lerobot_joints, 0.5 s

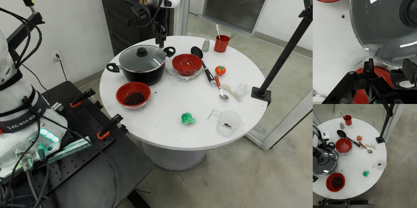R joints 16 27 -12 -117 3 141 31, 588 36 193, -4 -6 -100, 46 88 -7, 50. Camera 61 -467 594, 45 47 -75, 69 -72 -4
{"j1.pos": 15.6, "j2.pos": 27.4, "j3.pos": -11.5, "j4.pos": -116.6, "j5.pos": 2.7, "j6.pos": 141.4, "j7.pos": 31.4, "grip.pos": 57}

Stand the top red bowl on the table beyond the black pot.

{"j1.pos": 11.1, "j2.pos": 40.7, "j3.pos": -13.7, "j4.pos": -100.9, "j5.pos": 1.1, "j6.pos": 136.4, "j7.pos": 28.8, "grip.pos": 44}
